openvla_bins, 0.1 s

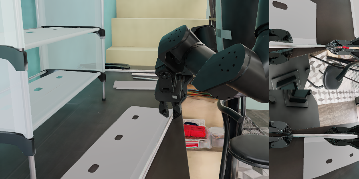R 175 55 1180, -20 93 -30, -96 -12 25, 0. L 129 93 1042, 15 65 75, 96 8 -26, 15. Camera 377, 1 -96 -26

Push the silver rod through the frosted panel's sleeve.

127 128 126 128 128 128 0 128 128 128 128 128 128 0
